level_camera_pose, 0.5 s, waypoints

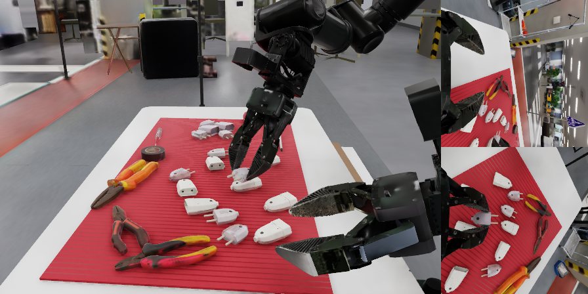R 43 329 716, -40 85 -34, -65 0 76, 34. L 66 269 414, -88 37 30, 32 0 95, 86. Camera 395, 0 36 93, 100 0 0
R511582429460585466435500576034 L516567354412537530532500595086

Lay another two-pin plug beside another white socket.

R513594422460585466434499575022 L517567354412537530532500595086
